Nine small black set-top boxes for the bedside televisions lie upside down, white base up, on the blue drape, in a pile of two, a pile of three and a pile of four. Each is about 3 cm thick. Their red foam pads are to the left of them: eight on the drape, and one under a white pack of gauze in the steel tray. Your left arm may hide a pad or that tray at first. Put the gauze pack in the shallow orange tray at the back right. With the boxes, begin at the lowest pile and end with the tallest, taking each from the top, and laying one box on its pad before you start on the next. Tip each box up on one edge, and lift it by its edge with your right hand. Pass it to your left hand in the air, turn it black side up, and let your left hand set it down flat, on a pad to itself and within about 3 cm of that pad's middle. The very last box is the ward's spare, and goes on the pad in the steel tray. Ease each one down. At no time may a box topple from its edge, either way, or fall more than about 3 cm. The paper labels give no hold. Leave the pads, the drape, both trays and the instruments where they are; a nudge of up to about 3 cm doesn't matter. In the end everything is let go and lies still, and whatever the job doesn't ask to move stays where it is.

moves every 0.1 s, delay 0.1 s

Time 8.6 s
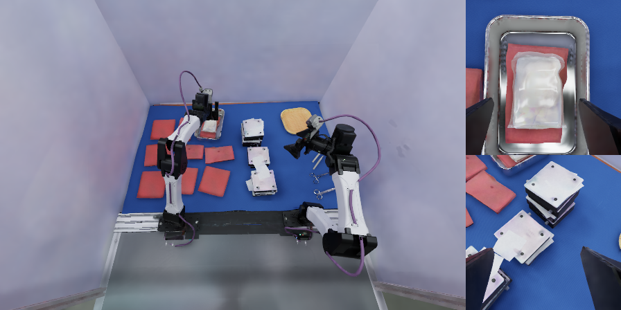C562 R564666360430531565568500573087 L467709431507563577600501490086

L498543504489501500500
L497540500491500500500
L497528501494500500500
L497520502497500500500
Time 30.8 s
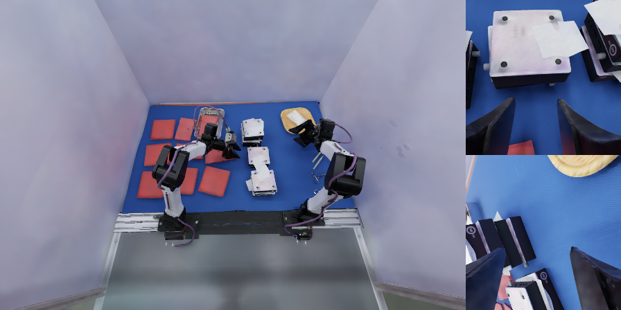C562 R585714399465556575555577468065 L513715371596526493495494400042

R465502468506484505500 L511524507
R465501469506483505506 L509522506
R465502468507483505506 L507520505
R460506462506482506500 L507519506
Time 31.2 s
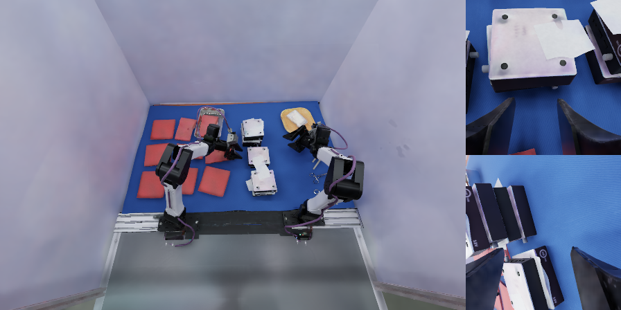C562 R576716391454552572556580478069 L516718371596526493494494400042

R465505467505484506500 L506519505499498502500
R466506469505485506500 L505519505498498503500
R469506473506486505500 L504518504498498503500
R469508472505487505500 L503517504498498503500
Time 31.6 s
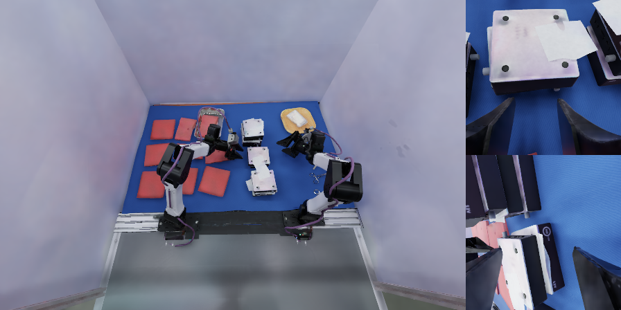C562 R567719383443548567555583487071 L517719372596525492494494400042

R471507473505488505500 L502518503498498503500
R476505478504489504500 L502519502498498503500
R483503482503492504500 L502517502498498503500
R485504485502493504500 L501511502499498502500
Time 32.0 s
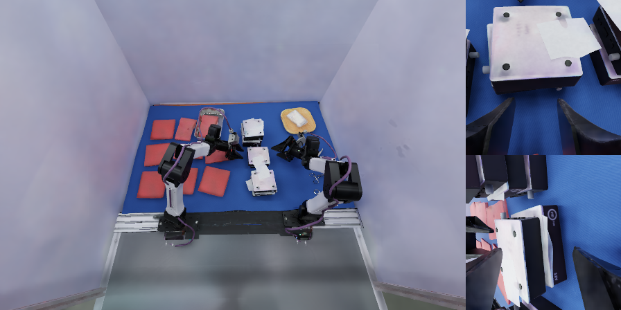C562 R560722378436544563554584495071 L517721372596526492494493400042

R487508485501494503500 L500504502
R486511484499495503500 L500500502
R486513484498495503500
R487514484497496503500
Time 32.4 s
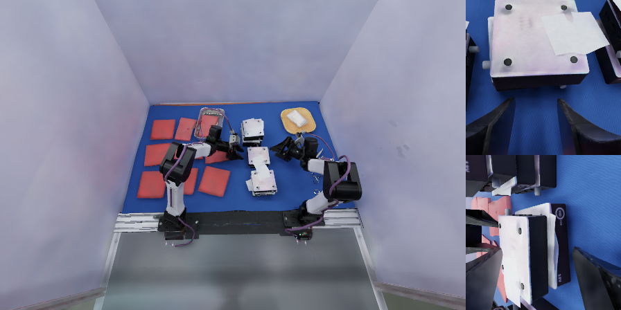C562 R558721377434541563554584501071 L517723373596528494496493400042

R489514485496496503500
R490513486496497503500
R492512487496498503500 L499501498
R494511487496498503500 L499501498
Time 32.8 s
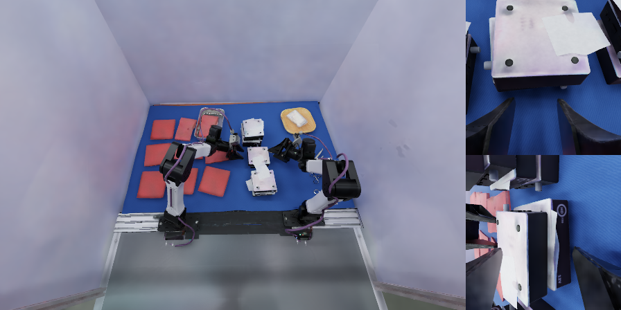C562 R555723377433541562554584503071 L517723373596527494496493400042

R495510487495499503500 L499501498
R496509488495499503500
R496509488494499503500
R496510487494499503500
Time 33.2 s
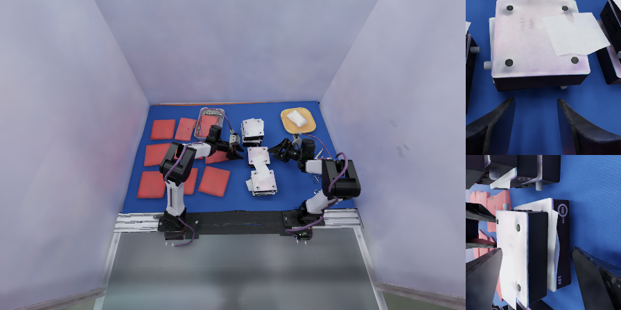C562 R555723376432540562554584504071 L517723373596527494496493400042

R496509489495499503500
R497505492496499503500
R497501496499498502500
R498497499
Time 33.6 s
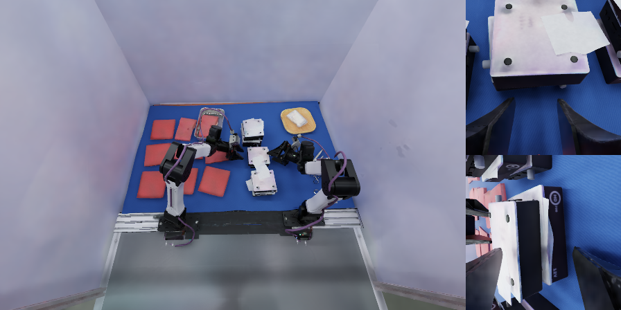C562 R554726373431542560552585500071 L517723373596528494496493400042

R499497500
hold
hold
hold
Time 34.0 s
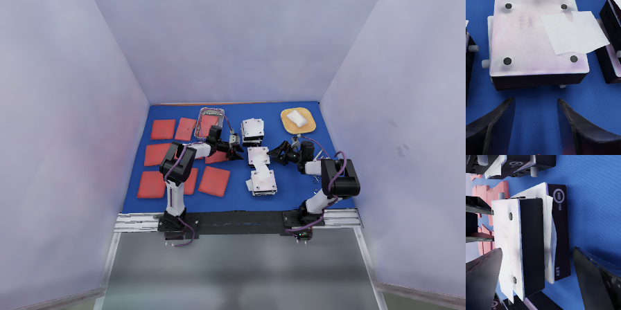C562 R554726373430541559551586501071 L517724373596528494496493400042

hold
R501500501 L506500500501499501500
L513500499502498503500
R501499501 L522500500503496504500
R501498501500500501500 L529500501504494504500
R502494501500500503500 L530498504506492504500
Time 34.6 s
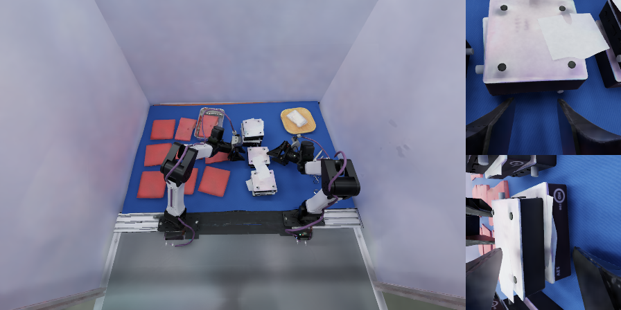C562 R554726373430541559551586501071 L521724371595530494496492400042

R502490501500500506500 L528497508507490503500
R502485501500500509500 L524498510506489503500
R504481502499500511500 L521498510506489503500
R503479502499500512496 L514498510505491502500
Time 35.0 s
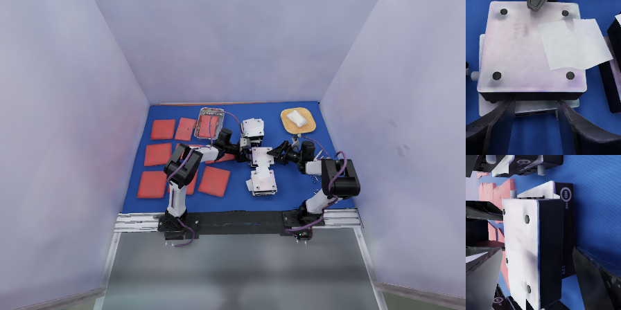C562 R554724373428538558547588501071 L529724370594533500501497400042

R500478501498499513500 L507498509504494501500
R491478501499498512490 L501497509503496500500
R484479500499497511492 L499497508502497499500
R479486500499497507484 L498497507
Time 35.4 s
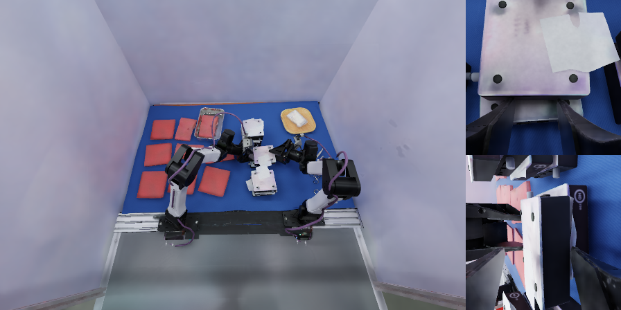C562 R554719373425531558538592500064 L531725371594535504505498400042

R476492499499498503489 L497497507501499499500
R482500500499499499478 L497496506
R491506503500502496485 L497496506
R500507505500504495474 L495496506501501498500
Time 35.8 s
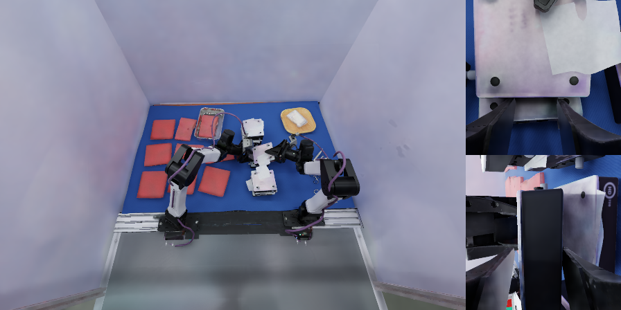C562 R548717372421529554535594501042 L531725371594535504505498400042

R503507505500504495483 L493496505
R501503504500503492485 L494495505
R499499503500503489487 L495496504
R497493503500502486485 L497497503
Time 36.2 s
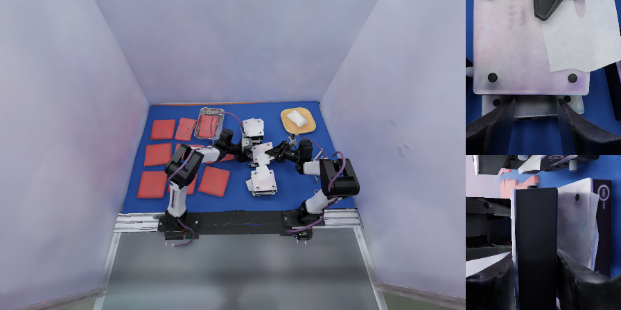C562 R547719372423532555539592500032 L530725371594534504505497400042

R496488504502502484485 L498497503
R494485503502502479490 L498497503
R493485502501502474490 L499496503
R491484501500502471490 L500497502
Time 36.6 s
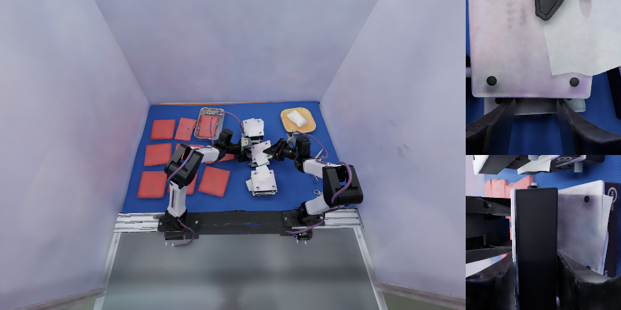C562 R545715373428542556552586502032 L529725372594534504505497400042

R491484499500503469490 L502496500
R499487497502499477490 L496491499
R507488496506496485490 L492485497
R511485495510490492490 L483473497
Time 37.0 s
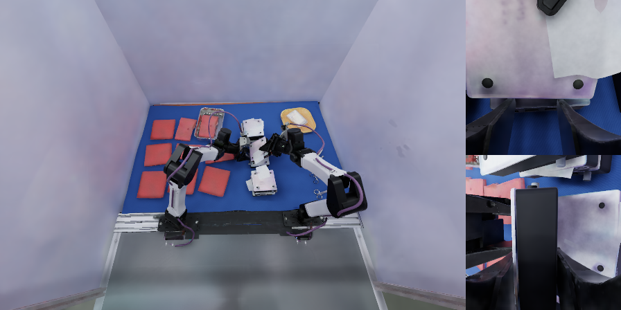C562 R540710374439556556571570507032 L527725373594534504505497400042

R511479496515485495490 L475463497
R508471496519482498490 L468456498502500499504
R504466496521479499490 L465455498
R498463494522478500490 L466461495499499501506
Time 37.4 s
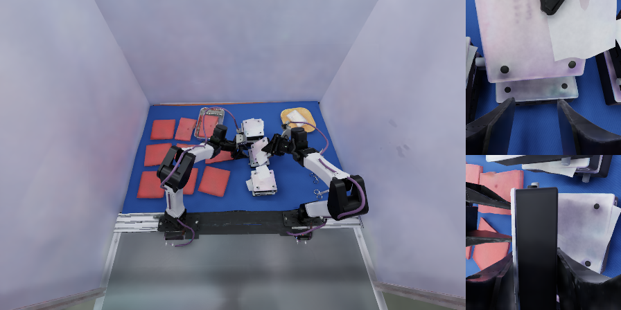C562 R543708372435553554572566522032 L522715372595532503504499400044

R495462493523477500490 L469464492498500502500
R492462492523477500490 L471463491497500503505
R490462491523477501490 L472459493
R488462491523477501490 L473454494500500501505
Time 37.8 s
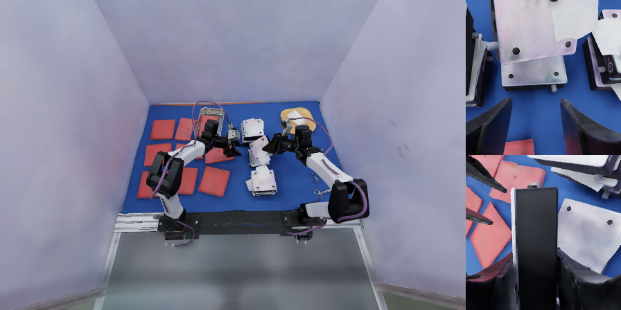C562 R542700371424544548564560548032 L513705371594533503504498400050

R487463490523477501490 L473453492
R484463489523477501490 L474454490
R482464488523477501490 L474454490499500502500
R479467487522477501490 L475454489498500502505
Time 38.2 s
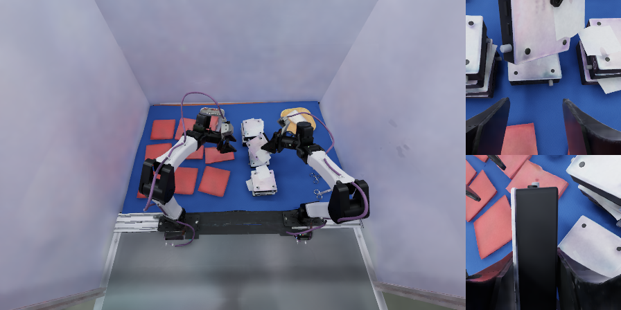C562 R538693369415534539552549570032 L506692370594533504504499400054

R476469486521477501490 L476454488498500502505
R474472486521477500490 L476455485497500502507
R473476487520477500490 L477456484497500502500
R473481489519478500490 L479456483497501502507
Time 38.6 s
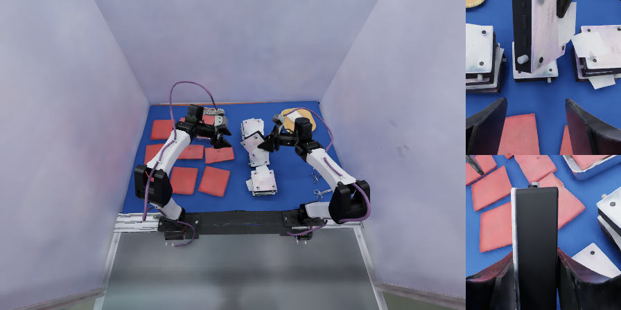C562 R531684366407526526534533588032 L500678369594535504504500400060

R475485491516480500490 L481459482497501502500
R481489492513484500490 L484468483497501501500
R482490493512485500490 L490476483496500502509
R483491494511487500490 L494483483495500502509
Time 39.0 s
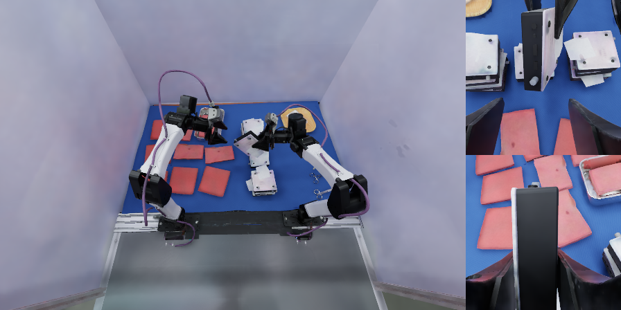C562 R524680364403523513517517597032 L496666366594535504503502400067

R483492494509487500490 L497482485496499502507
R485493494508489499490 L498482488
R489494495506491499490 L501489490
R491495496505493499490 L502495492
